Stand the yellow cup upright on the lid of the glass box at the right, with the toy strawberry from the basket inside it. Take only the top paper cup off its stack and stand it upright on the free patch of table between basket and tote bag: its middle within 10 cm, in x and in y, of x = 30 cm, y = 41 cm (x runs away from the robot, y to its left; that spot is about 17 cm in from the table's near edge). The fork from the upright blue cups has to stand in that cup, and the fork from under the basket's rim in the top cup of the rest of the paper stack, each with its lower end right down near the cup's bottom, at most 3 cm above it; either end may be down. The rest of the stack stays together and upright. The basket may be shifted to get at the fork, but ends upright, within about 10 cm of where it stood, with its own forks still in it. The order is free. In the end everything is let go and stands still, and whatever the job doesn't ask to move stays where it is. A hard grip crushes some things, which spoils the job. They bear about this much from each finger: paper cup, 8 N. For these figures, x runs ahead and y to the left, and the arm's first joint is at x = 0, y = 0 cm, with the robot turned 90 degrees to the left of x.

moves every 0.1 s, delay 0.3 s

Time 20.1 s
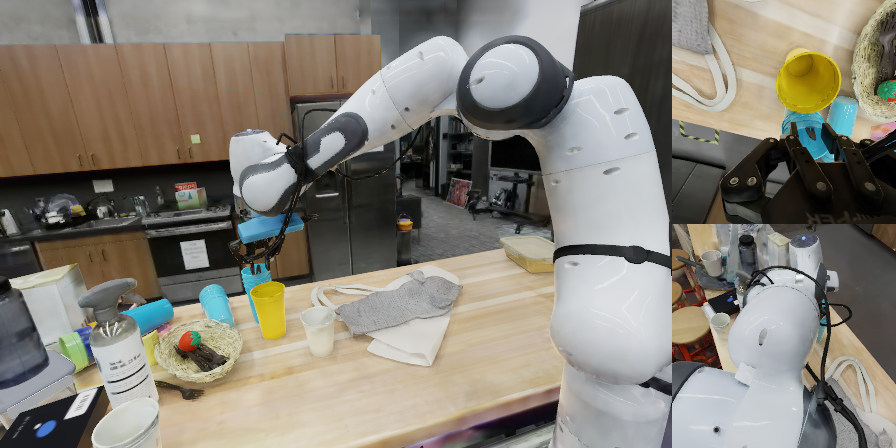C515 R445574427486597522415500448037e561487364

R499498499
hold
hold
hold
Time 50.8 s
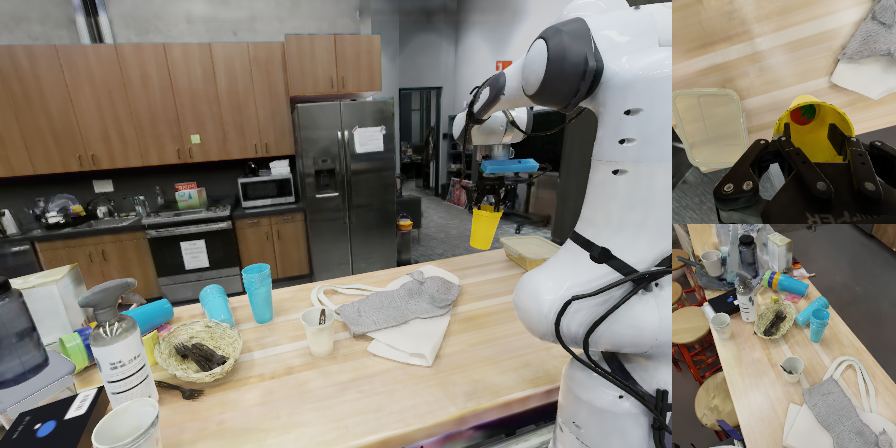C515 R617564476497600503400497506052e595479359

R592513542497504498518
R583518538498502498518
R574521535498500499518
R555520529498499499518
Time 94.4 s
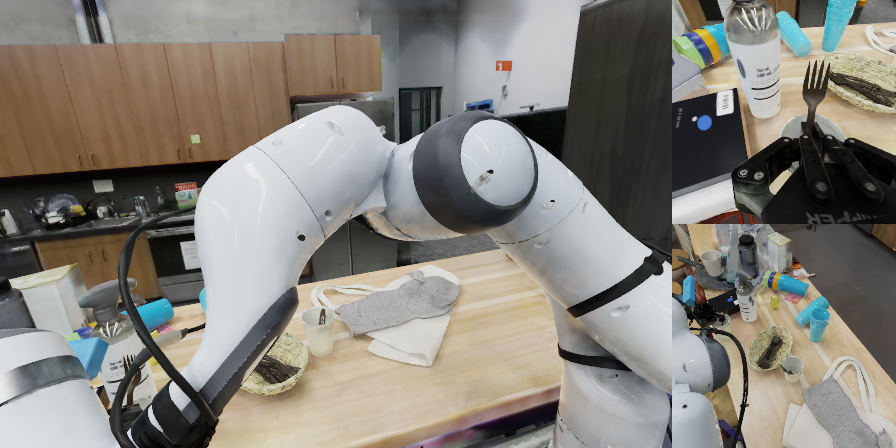C515 R416589340494559581600500508010e524512331

R500502500
R500502499
hold
hold
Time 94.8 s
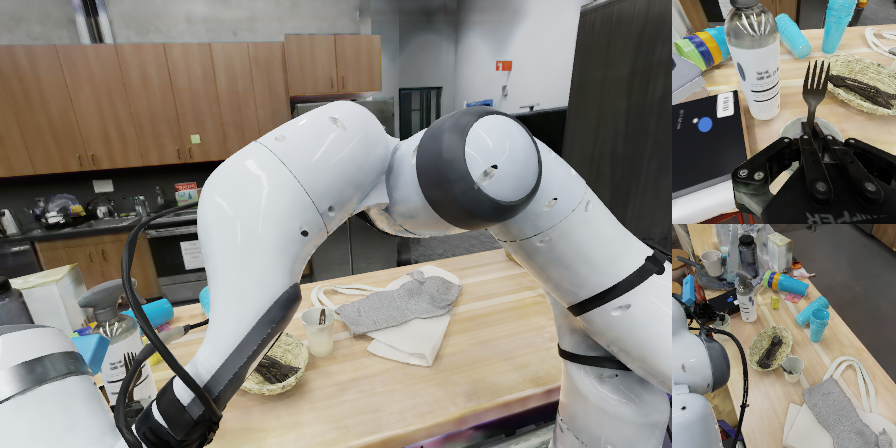C515 R416588340493558581600500508010e525511331

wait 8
R500502499499500499521
R500502499499500499521
R499501500499500499520
R499501500500500499511
hold
hold
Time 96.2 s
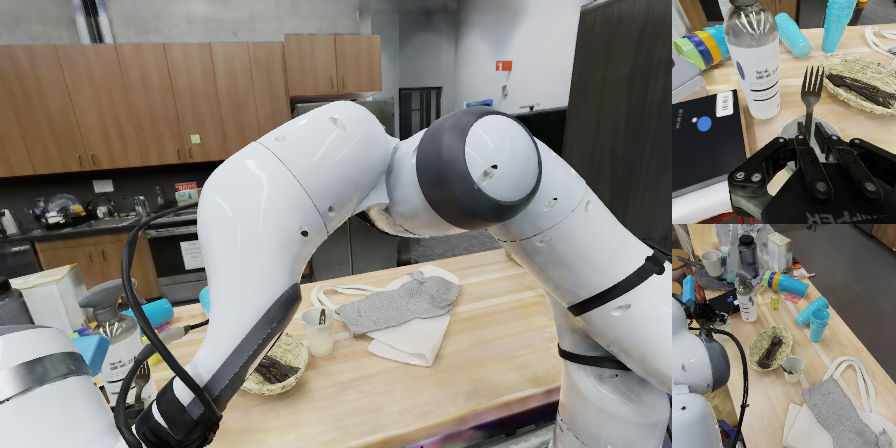C515 R417589340493559581600500508024e525511331

hold
hold
hold
hold
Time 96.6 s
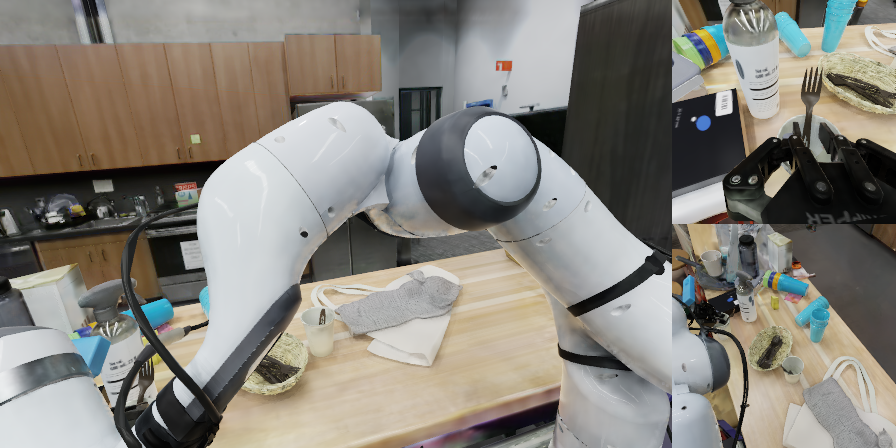C515 R417589340494559581600500508031e525511331

hold
hold
R501491494
R502483487
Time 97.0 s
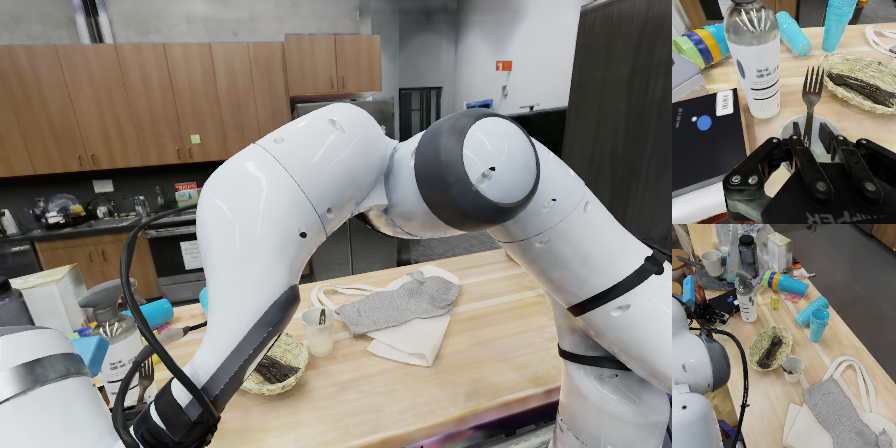C515 R416589340494559580600500508031e525511331

R511467476498501501500
R521453468496502502500
R545461483488506504500
R566472503482509507500
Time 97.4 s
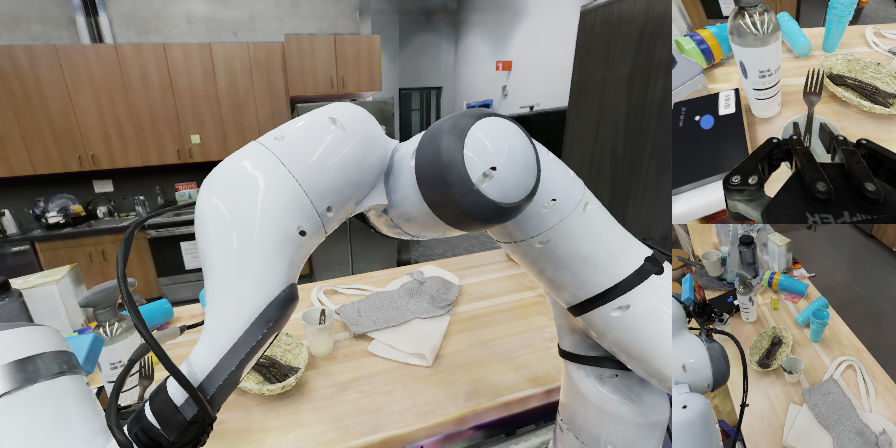C515 R416587338494560580600500508031e525511331

R583487525478511509500
R594498541477512511500
R602508549478513511500
R607514550478514512500
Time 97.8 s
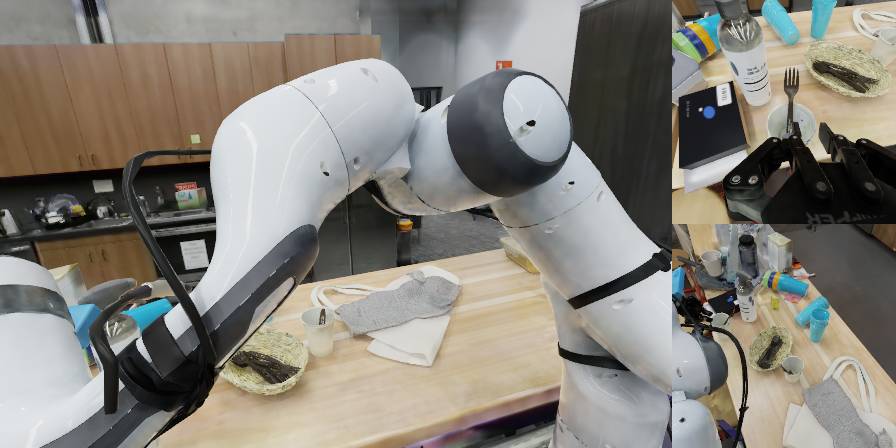C515 R424579330496572570600503502031e533502332

R608520550481514511500
R607523551482513510500
R602528553484513510500
R597531554483514511500
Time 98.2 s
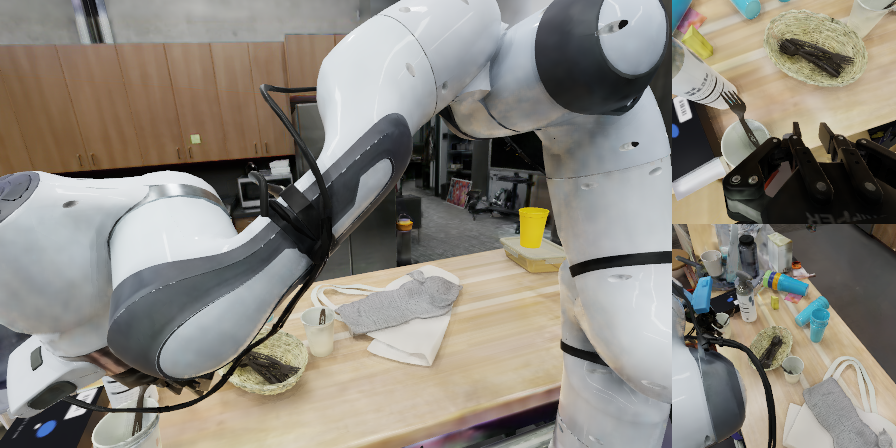C515 R445580340497589545599509488031e557484339

R590534553483514511500
R585535551483513510500
R565537542487510508500
R545540533491508507500
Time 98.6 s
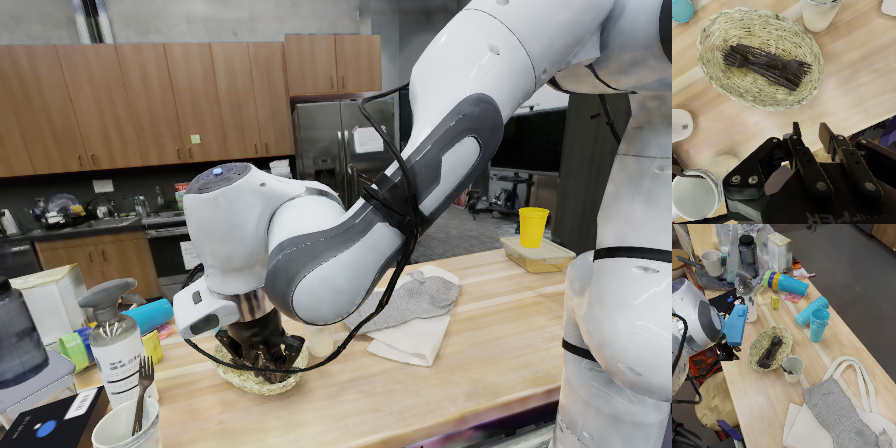C515 R469589354495597525596512473031e580477333

R524535519495505505500
R512530510497504503500
R507520505499502502500
R506513503
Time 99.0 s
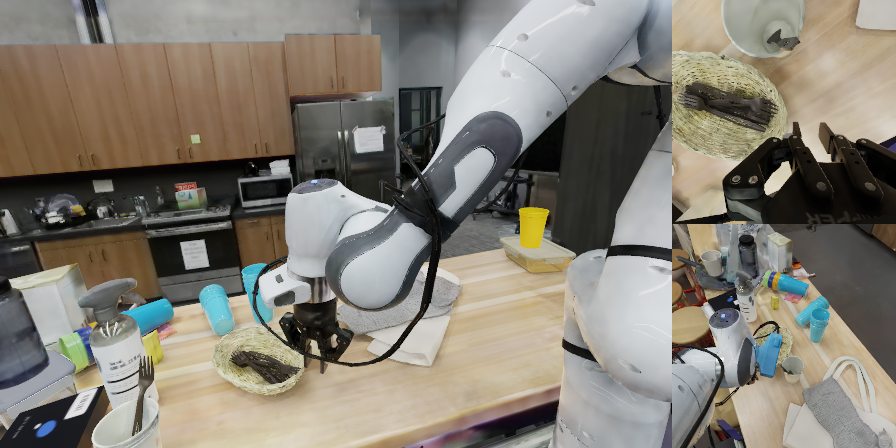C515 R484599367490599512592514463031e589476332

R508508503
R509505504
R509504504
R509504504
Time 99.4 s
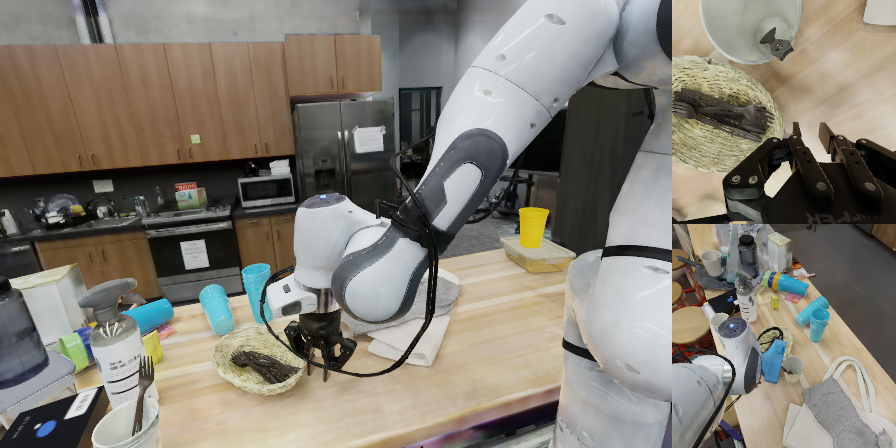C515 R484604368488599510591515462031e586476334

R509504503
R508502502
R506500501
R504498501
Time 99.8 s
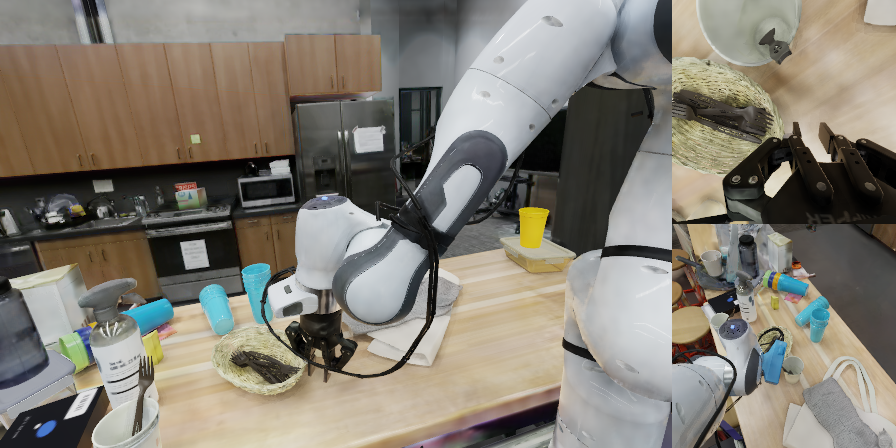C515 R485605369488599511591515461031e586476334

R502497501
R501497500
R500498500
hold
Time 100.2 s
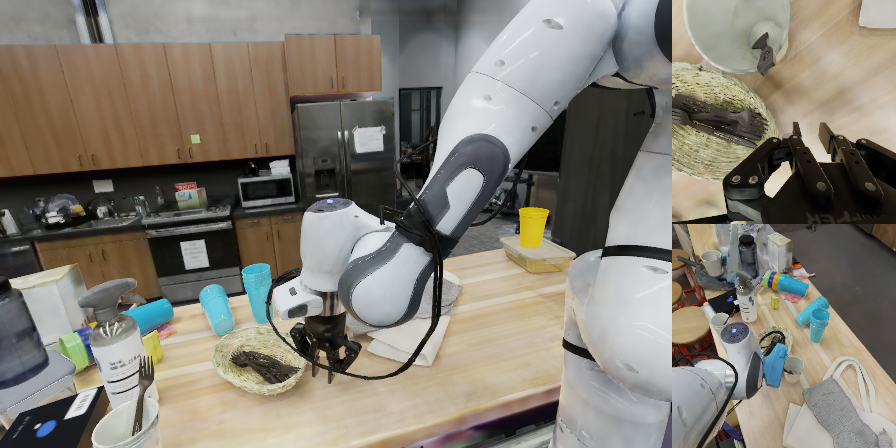C515 R486606369488599511591515461031e586476334

hold
hold
hold
R494504506499498499500
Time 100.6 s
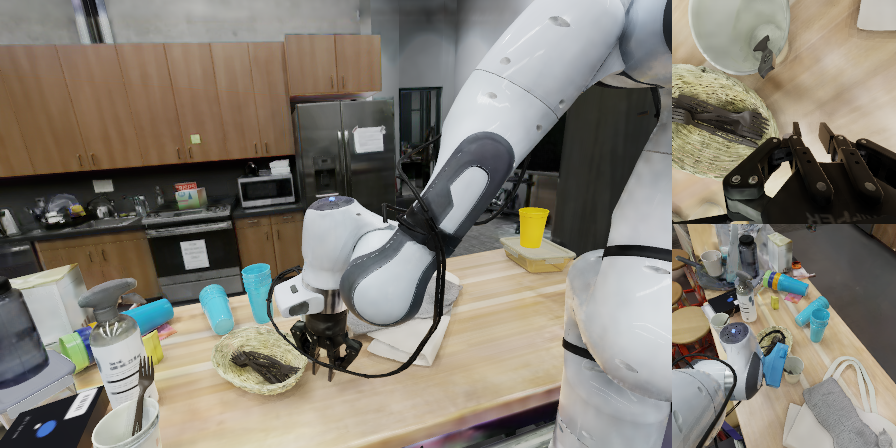C515 R487605369487599511591516461031e587476334

R488506512499494499500
R477507517499494499500
R465506519499495499500
R457506520500496499500
R454507520500497499500
R463507516
R466507514
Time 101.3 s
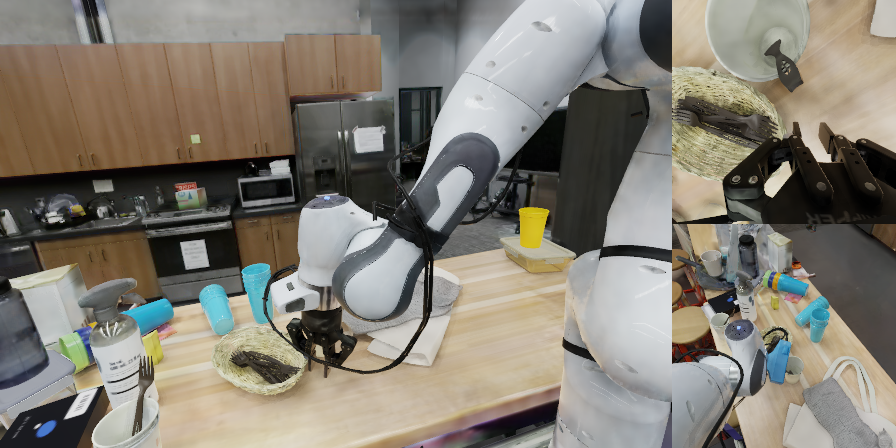C515 R483605372487599511591516463031e584477336

R470506513
R472505512
R475505511
R481505509
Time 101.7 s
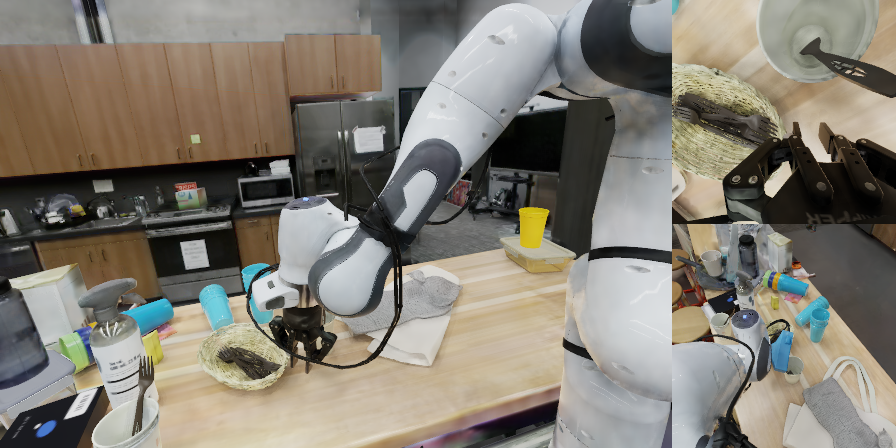C515 R474606376486598510592517465031e576478341

R483505508
R485504508
R485504508
R484504508
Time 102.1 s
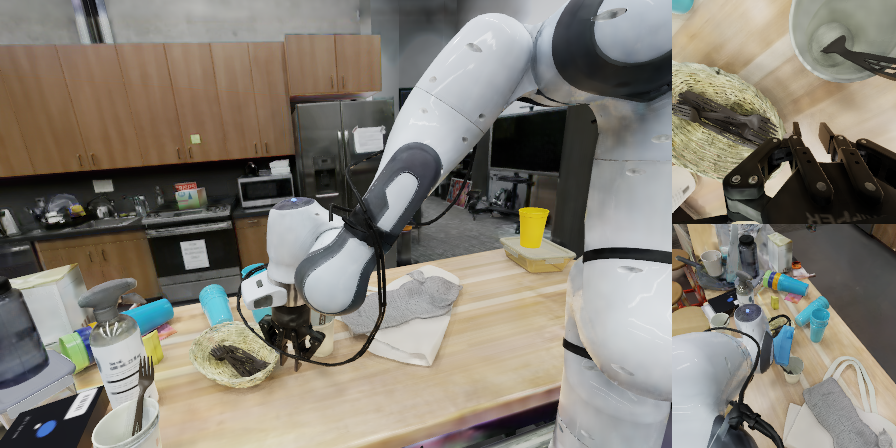C515 R468606378486598510592517465031e572479343

R485504508
R487505507
R490505506
R492505505
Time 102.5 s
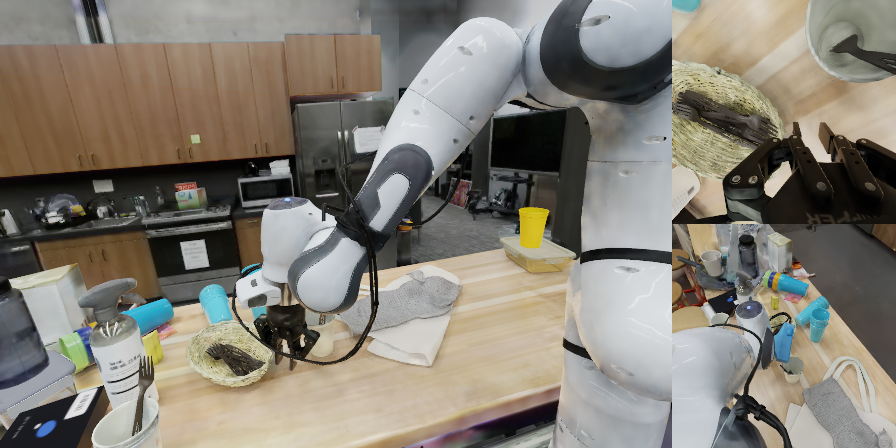C515 R466606379486598510592517465031e570479345

R494504505
R494504505
R495503504
R496503503
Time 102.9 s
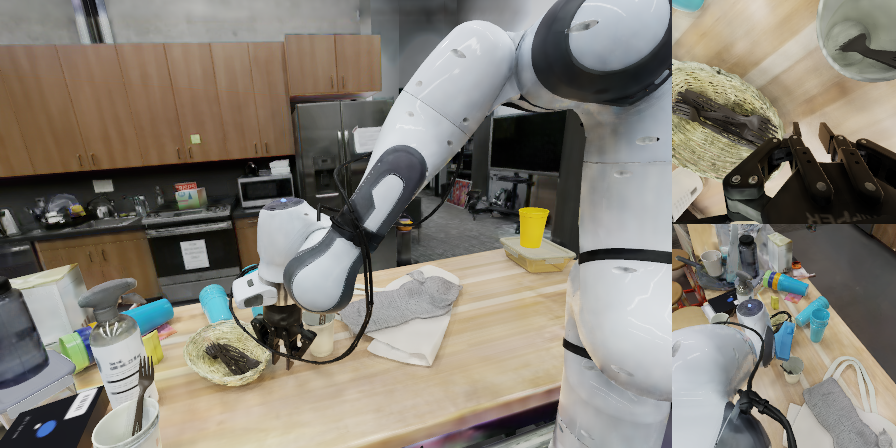C515 R465606379486598510592517465031e569480345

R497502501
hold
hold
R501498499
